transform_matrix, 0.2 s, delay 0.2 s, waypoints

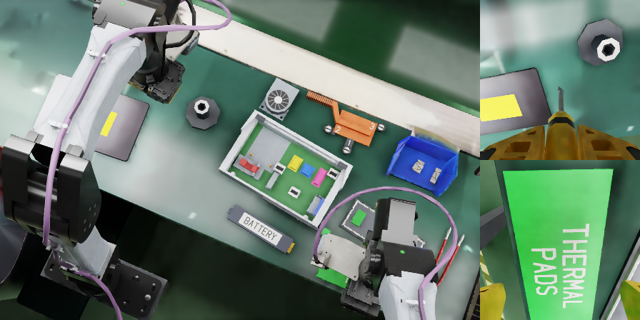R 183 -187 40, 0 0 -100, 100 0 0, 78. L 323 256 145, 0 0 -100, -14 -99 0, 19. Camera 57 -7 1064, 22 9 -97, 39 -92 0
right matrix: -0.003 1.000 -0.002 0.183 1.000 0.003 0.003 -0.187 0.003 -0.002 -1.000 0.040; gripper: 0.078
left matrix: 0.990 -0.142 0.001 0.323 -0.142 -0.990 -0.004 0.256 0.001 0.004 -1.000 0.145; gripper: 0.019

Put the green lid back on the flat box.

right matrix: 0.000 1.000 0.000 0.182 1.000 0.000 0.007 -0.187 0.007 0.000 -1.000 0.024; gripper: 0.079
left matrix: 0.991 -0.137 -0.002 0.322 -0.137 -0.991 0.001 0.256 -0.002 -0.001 -1.000 0.145; gripper: 0.005
